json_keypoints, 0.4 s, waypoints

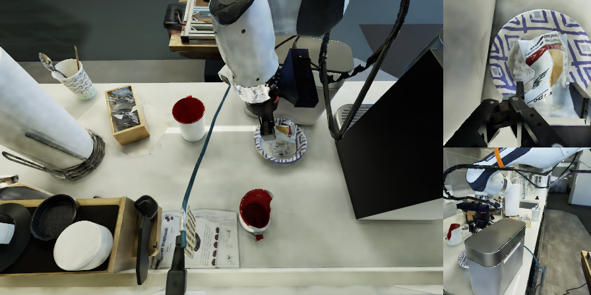R 675 117 93, -5 34 -94, 100 2 -4, 54. Camera 982 5 557, -46 -3 -89, -6 100 0
{"arm": {"points": [680.2, 75.9, 206.0, 637.8, 116.0, 94.8, 711.7, 117.3, 91.7]}}

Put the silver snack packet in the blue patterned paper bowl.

{"arm": {"points": [683.0, 85.5, 167.5, 659.6, 127.9, 56.3, 693.8, 129.3, 54.9]}}
